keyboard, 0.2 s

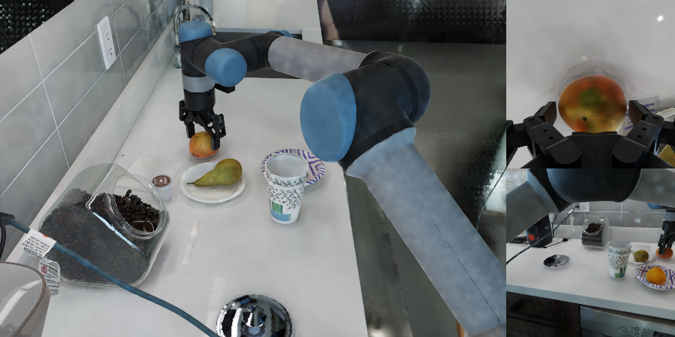R -129 629 998, 0 100 -1, 74 0 -67, 85. Camera 666, 0 58 81, 100 0 0

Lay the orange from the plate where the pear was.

> a1 x1
